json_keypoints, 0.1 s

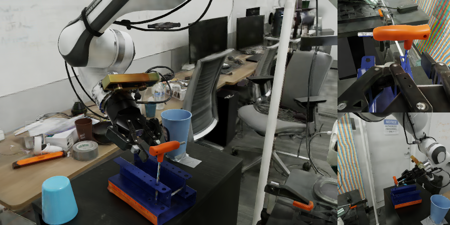R 447 83 142, -84 30 -44, 29 95 10, 36. Camera 81 565 475, 51 -78 -36, -83 -55 0
{"arm": {"points": [547.8, 46.6, 195.6, 438.5, 56.3, 139.4, 454.6, 109.6, 145.3]}}

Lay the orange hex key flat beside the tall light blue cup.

{"arm": {"points": [520.4, 55.6, 189.1, 412.8, 64.6, 129.7, 427.8, 118.2, 137.3]}}
